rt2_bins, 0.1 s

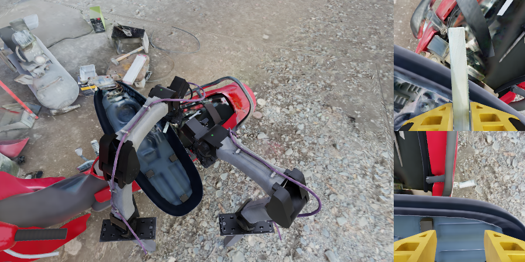R 224 -68 763, 32 4 -95, -77 -56 -29, 36. L 398 59 779, 40 9 -91, -31 -92 -23, 10. Camera -171 -18 1530, 55 -4 -83, -5 -100 1

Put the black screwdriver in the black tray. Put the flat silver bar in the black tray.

0 128 128 128 128 128 128 156 134 117 124 132 129 113 255
